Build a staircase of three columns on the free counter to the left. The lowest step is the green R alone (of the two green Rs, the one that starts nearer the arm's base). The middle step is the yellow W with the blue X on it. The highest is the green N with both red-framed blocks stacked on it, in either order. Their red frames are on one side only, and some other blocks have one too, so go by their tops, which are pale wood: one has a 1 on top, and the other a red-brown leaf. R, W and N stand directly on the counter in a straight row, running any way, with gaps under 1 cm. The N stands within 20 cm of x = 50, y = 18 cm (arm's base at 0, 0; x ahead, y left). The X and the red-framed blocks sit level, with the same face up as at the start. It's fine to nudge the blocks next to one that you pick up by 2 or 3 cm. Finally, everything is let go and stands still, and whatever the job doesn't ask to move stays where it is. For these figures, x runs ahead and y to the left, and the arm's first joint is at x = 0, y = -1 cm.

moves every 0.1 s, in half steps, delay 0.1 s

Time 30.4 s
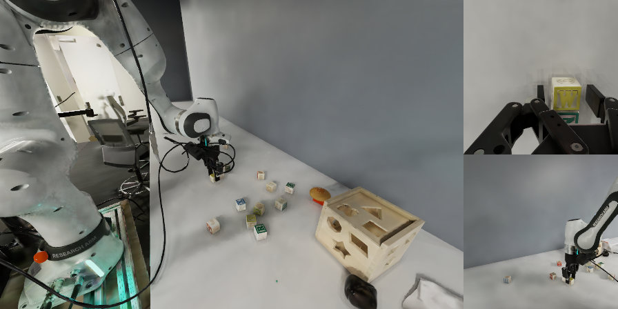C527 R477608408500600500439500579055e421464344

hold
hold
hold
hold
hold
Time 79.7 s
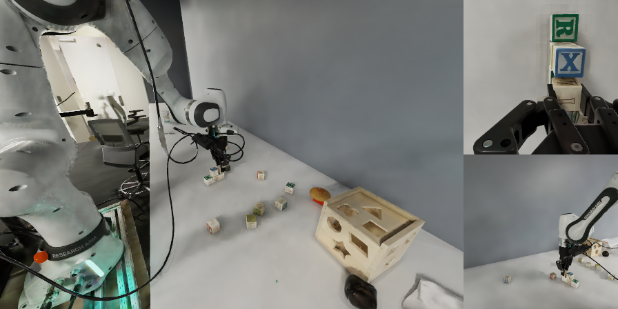C527 R485601415500600500439500579030e423465344

R493498492
R495498493
R496498494
R497498496
hold
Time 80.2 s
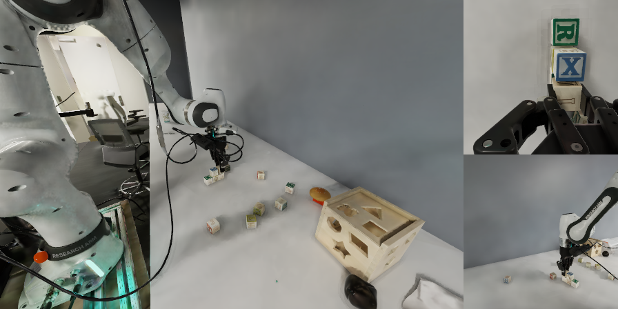C527 R484601414500600500439500579030e422464344

hold
hold
hold
R501498503500498500525
R501498503500498500525
R501498503500498500525
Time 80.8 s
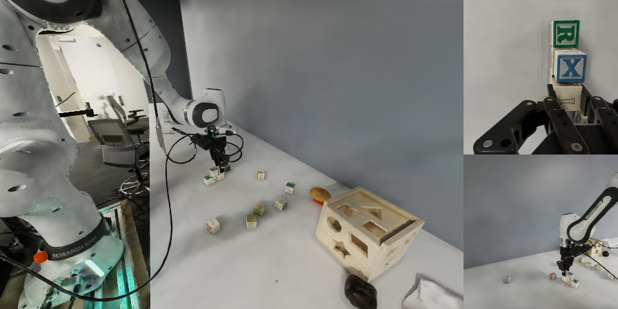C527 R484601414500600500440500580037e422464344

R501498503500498500518
R502498501500498500510
hold
hold
hold
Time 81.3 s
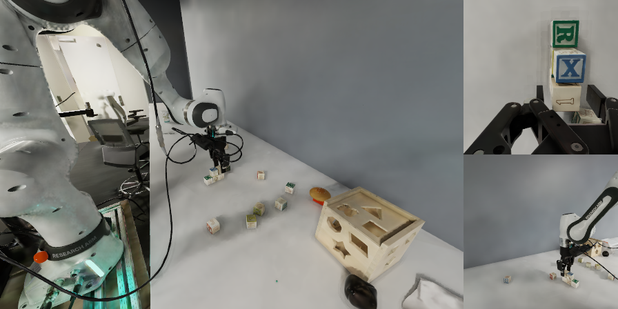C527 R484601414500600500439500579055e422464344

hold
hold
hold
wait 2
R499480497
R495462493
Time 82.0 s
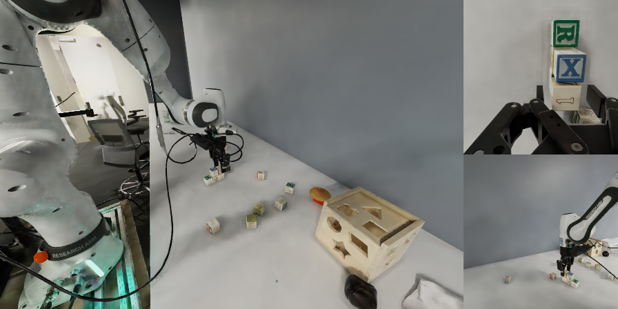C527 R484601414500600500439500579055e421464343

R506444492
R519434494
R547448497500512500500
R570468499500524500500
R588492499499534502500
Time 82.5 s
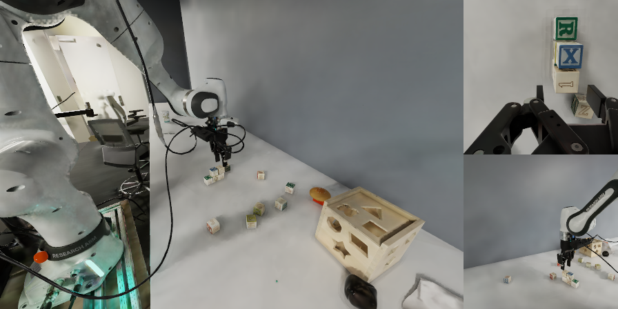C527 R489591413501600501441500581055e419463341

R596512501498540504500
R598526505498542504500
R599534508498544504500
R600536506496544503500
R600534506496544503500
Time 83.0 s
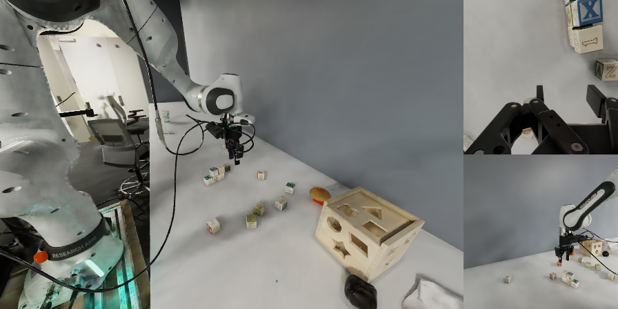C527 R503590412500600502459498591055e425465343

R603532505495544502500
R604532503495544502500
R577528503493532501500
R572530503494528499500
R563530503494528499500
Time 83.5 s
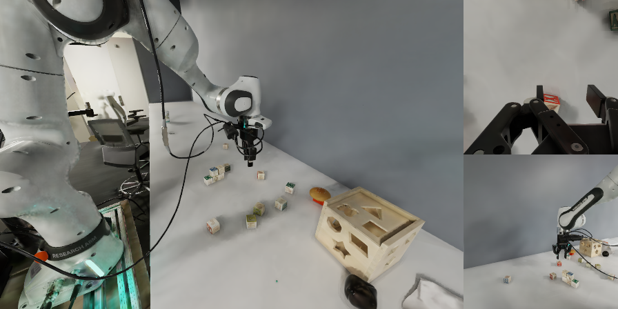C527 R518592412500600503481497598055e435470346

R563530500494528499500
R552528499494522499500
R545530500493518501500
R538532501493518501500
R535532502494516499500
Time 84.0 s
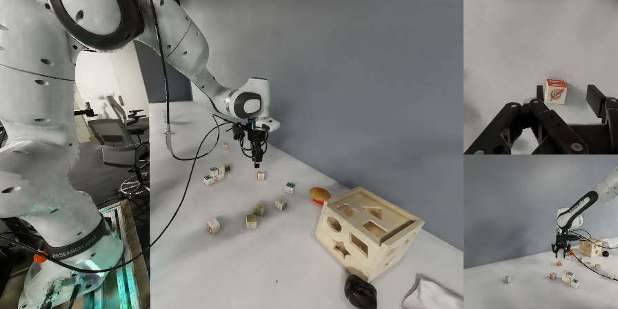C527 R526594412499600503494497600055e440474348

R533532501494516499500
R531532500494514499500
R531532500494514499500
R530532499494514499500
R525528499494512499500
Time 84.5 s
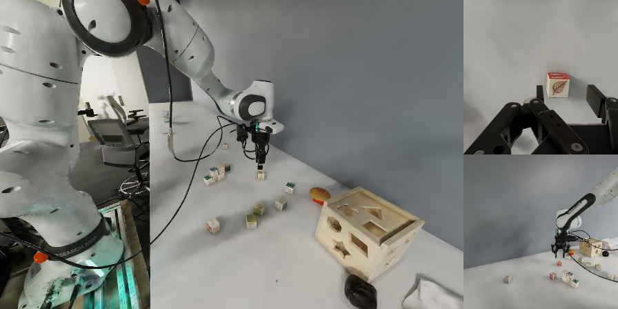C527 R529596412500600503499497600055e442476349

R520526501494510499500
R515522501494508499500
R511520501494506499500
R511520501494506499500
R509520500494506499500
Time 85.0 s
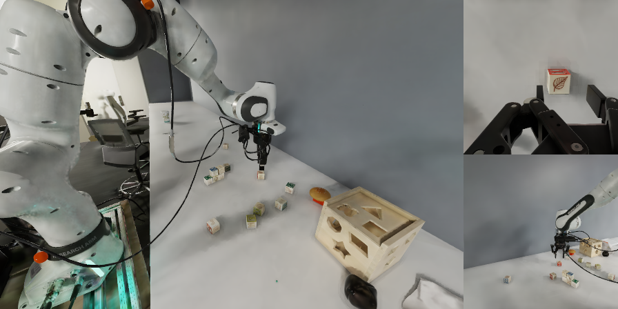C527 R531597412500600503502497600055e444478349

R509518500494504499500
R507514499
R504508500
hold
R501496498
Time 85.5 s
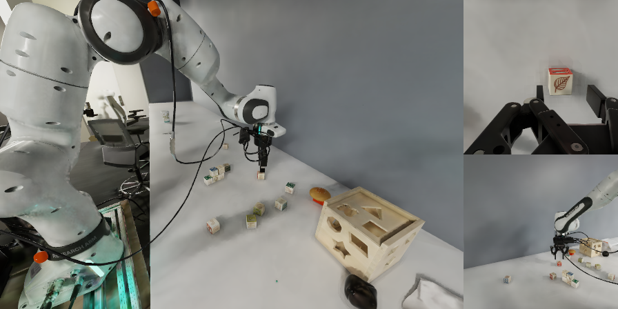C527 R532600412500600500505500600055e445480351

R499494497
R498496499
R496496498
R496498498
R496498498
R496498498
R496498498
R496498498
R496498498
R496498498
R496498498
R496498498
R496498498
R496498498
R496498498
R496500498
hold
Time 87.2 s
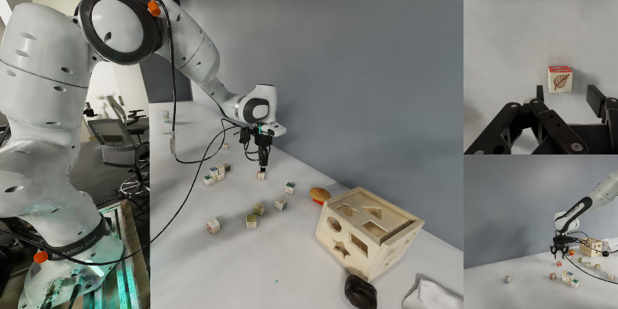C527 R533600412500600500505500600055e445480351

hold
hold
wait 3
R501516503
R501528503
R501536503
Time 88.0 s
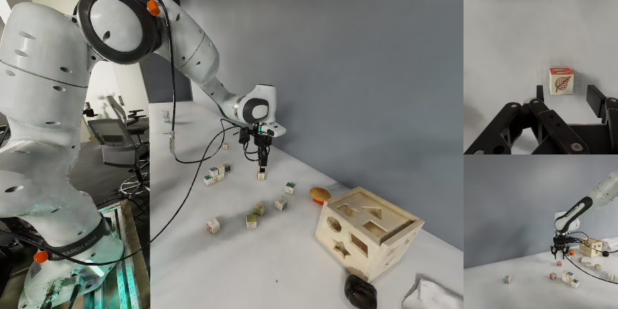C527 R532600411500600500505500600055e445480351

R504540504501498498500
R509540509
R512534508
R513532509
R512530508
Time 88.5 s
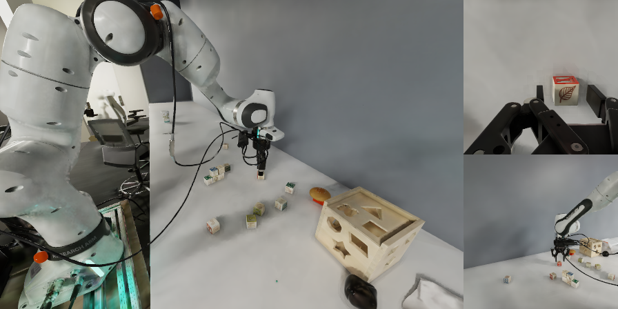C527 R530604411499600499504501600055e446480351

R511532505
R511534505
R511530505
R512524506
R514520507
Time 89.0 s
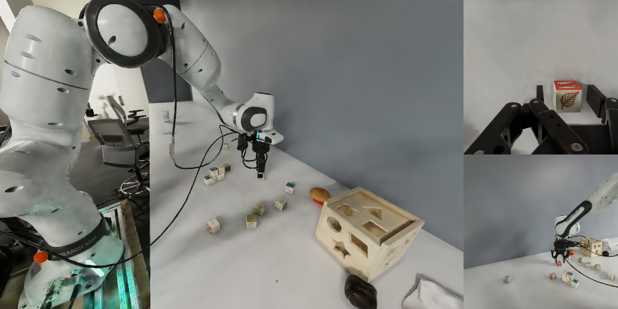C527 R530607411499600500504500600055e447481352

R514516507
R514514507
R513514505
R512510504
R509506505
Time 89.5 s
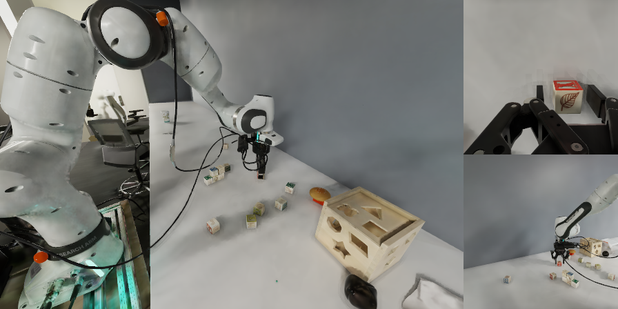C527 R530609411500600500504500600055e447482352

R507500504
R506496505
R504496504
hold
hold
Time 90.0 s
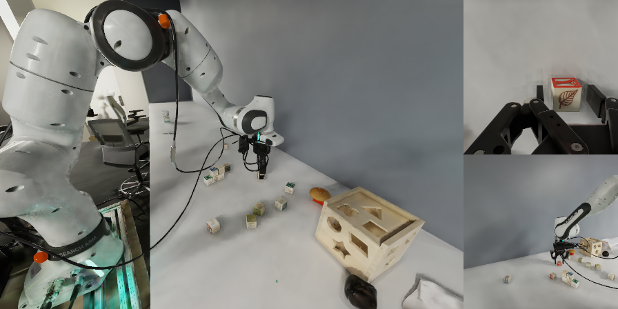C527 R532609412501600500503500600055e448483353

R497502496
R497500496
R497500496
R496498498
R496498498
R496498498
hold
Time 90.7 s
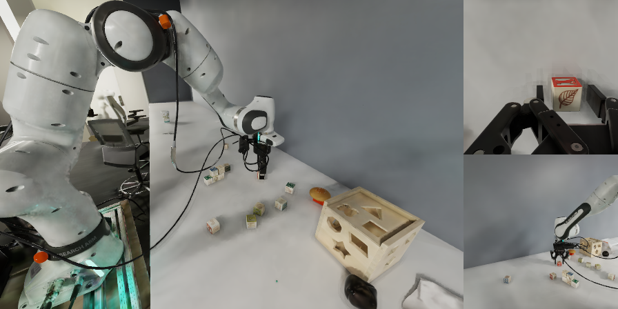C527 R532609411500600500504500600055e448483353

hold
hold
hold
R498498499500500500460
R498498499500500500460
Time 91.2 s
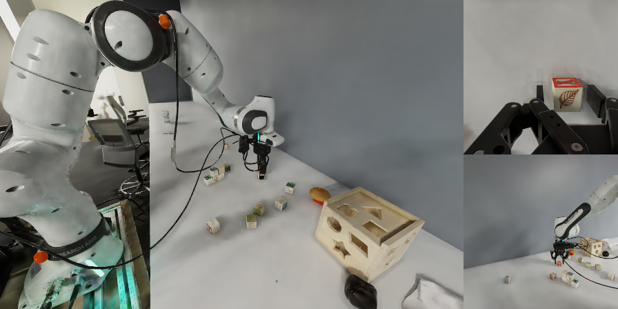C527 R532609411500600500504500600053e448483353

R498498499500500500460
R498498499500500500460
R498498499500500500466
R498498499500500500470
R498498499500500500470
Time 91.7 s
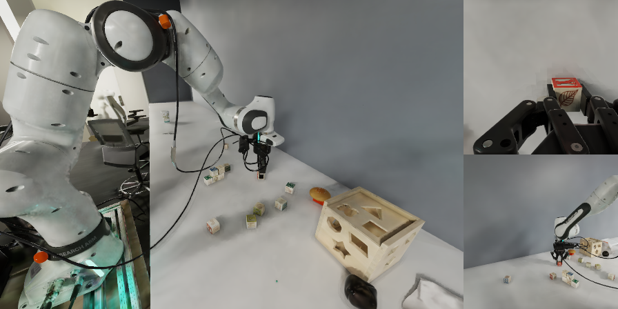C527 R532609411500600500504500600030e448483353

R498498499500500500470
R498498499
R498498499
R498498499
R498498499
R495478497
R493456496
R481430497502496501490
R471414499502494501490
R450418502502480501490
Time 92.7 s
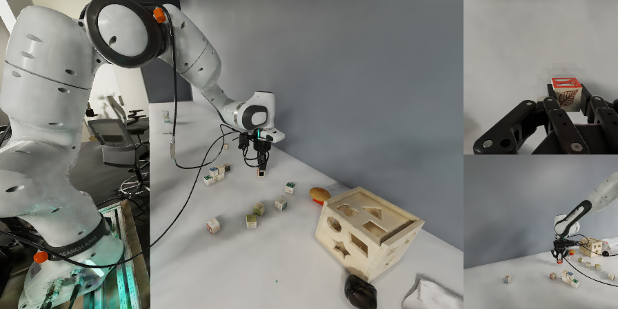C527 R531602411500600499503501600030e445479351

R427428503502470501490
R409448503502460501490
R399464500502456501490
R394474498502454501490
R393478495502454501490
